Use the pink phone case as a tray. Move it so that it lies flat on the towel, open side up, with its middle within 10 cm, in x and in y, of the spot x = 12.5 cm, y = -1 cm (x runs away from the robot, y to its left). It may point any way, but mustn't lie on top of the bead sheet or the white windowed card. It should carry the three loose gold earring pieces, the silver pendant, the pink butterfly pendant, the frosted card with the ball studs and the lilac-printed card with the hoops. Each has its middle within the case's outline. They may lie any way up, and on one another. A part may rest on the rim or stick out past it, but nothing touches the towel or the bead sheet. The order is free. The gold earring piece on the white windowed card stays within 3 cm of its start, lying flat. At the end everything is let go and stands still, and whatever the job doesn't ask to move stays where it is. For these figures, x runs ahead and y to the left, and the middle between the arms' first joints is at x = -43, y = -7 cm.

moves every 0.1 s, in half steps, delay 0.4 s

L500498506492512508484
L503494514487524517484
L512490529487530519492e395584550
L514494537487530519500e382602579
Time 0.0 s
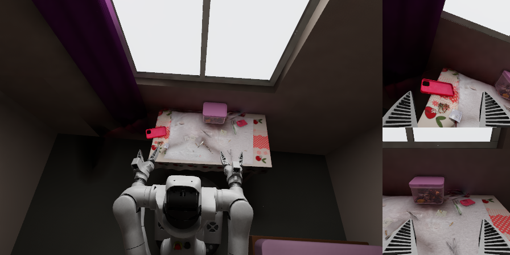C562 R562806366507539592600499493119e532752208 L432805374506539592595469507119e435754214

L512504543485532521500
L511506549487532521500
L509504554487532521500
L505508552487532521500
L495512552487530523500
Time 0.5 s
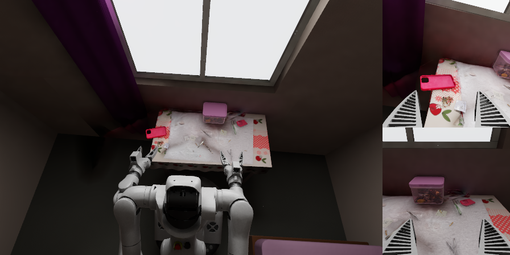C562 R562806366507539592600499493119e532752208 L431808378518554582598485489101e415767227

L485520551484530527500e327406636
L481522549484530529500e356394642
L481518551486530529500
L491518549485530525500
L493516546485530523500e445374623
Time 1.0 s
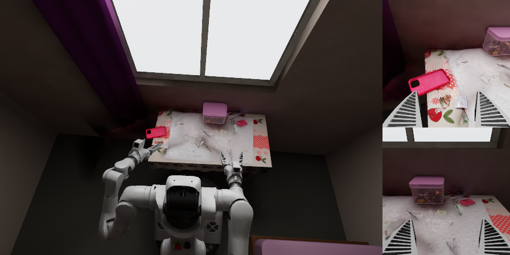C562 R562806366507539592600499493119e532752208 L435812388529567568593496464101e385772259

L489514549485528523500e459348617
L489516549487530523500
L485510553489528525500
L483504559489528525500
L480488573491528525500
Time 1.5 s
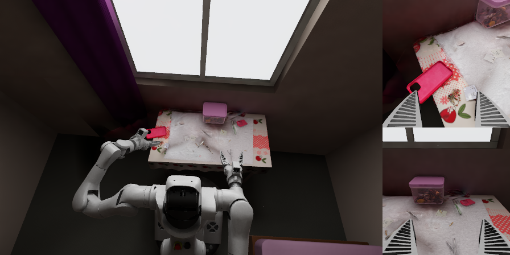C562 R562806366507539592600499493119e532752208 L434819398530582548580505440101e365747290

L487486581491532525500e531510626
L499488582487536525500e542502640
L505486584487538525500e552482641
L506474570493526518500e542474602
L504472564495524518500e543468590
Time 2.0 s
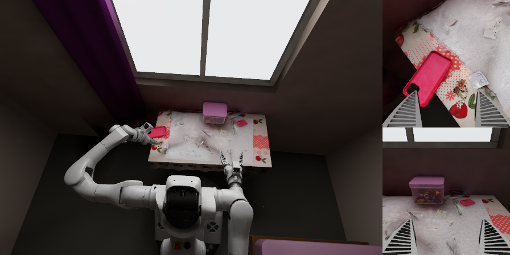C562 R562806366507539592600499493119e532752208 L432829403525592530564508423101e367728315

L505480554495522514500
L510488541494518508500
L508492534495518510500
L505498524495518510500
L507498522494516508500
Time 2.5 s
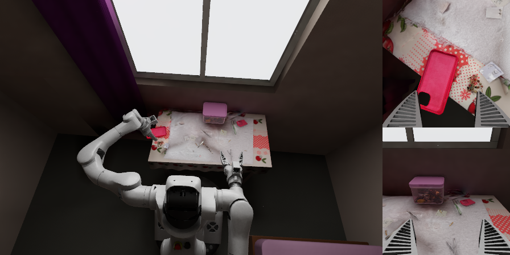C562 R562806366507539592600499493119e532752208 L431832413514598515543507410101e375727337

L503500518494512508500e530470534
L503500514494514508500e534466534
L505492522496516508500
L505496518495516510500
L505502512494514508500
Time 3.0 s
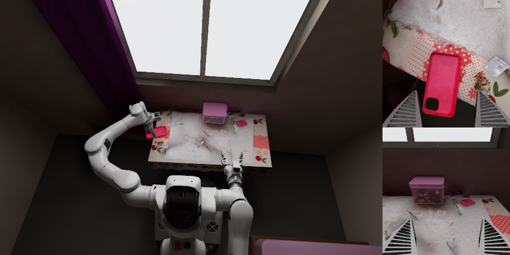C562 R562806366507539592600499493119e532752208 L431835416506600505530503405101e384723348

L506498508496508504500e525478519
L502498504e513480509
L503490510
L502496506
hold
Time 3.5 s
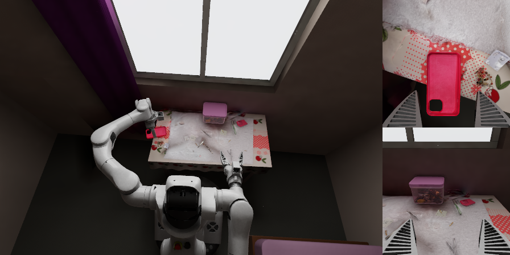C562 R562806366507539592600499493119e532752208 L431836417500600500519500402101e391718354

hold
hold
hold
hold
L500518504
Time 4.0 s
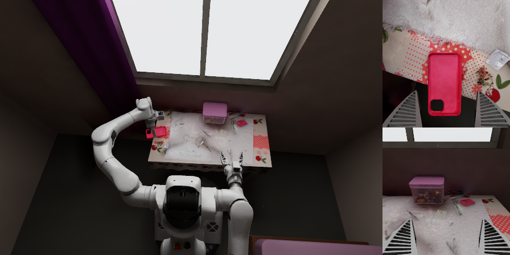C562 R562806366507539592600499493119e532752208 L432834419500600500519501402101e393717356

L503534510
L504544508
L506542506
L504534502e515502509
L504526500e512496507
L501510510
L502508506
L500510500
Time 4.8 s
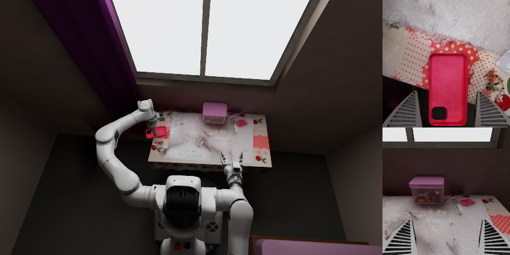C562 R562806366507539592600499493119e532752208 L432844420500600500519500402101e395720357

L502510498
L500508498
L500508498
L500504498500500500464
L502502498500500500464e502492502
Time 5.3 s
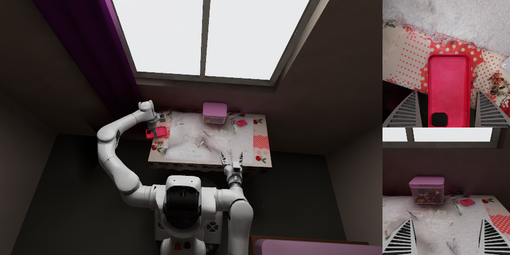C562 R562806366507539592600499493119e532752208 L432846421500600501519501402101e397720358

L502502498500500500482e502490502
L500498500500500500493
L502500500500500500492
L502500498500500500492
L500496498
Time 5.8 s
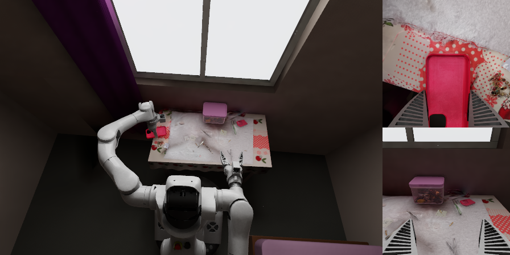C562 R562806366507539592600499493119e532752208 L432847421499600501519501402074e397720358

L500492500
L500482500
L498474500
L496466500
L494462500
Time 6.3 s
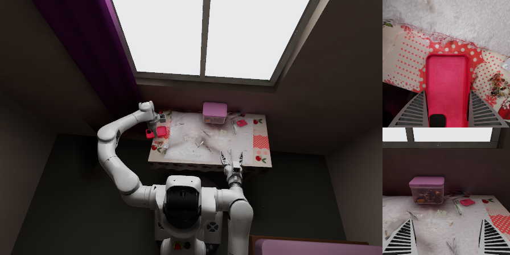C562 R562806366507539592600499493119e532752208 L433847421500600501519501402074e397719358

L494474502
L494490502
L494498500
L494500500
L494500500
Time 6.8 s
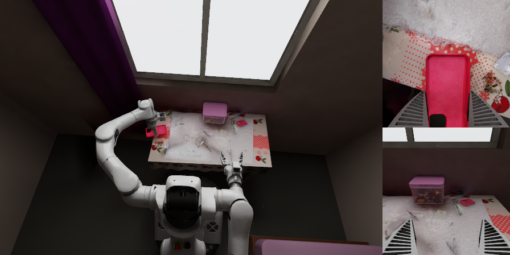C562 R562806366507539592600499493119e532752208 L433840421500600501519501402074e396716358

L494498500
L496498500
hold
hold
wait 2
L516490503500504500490
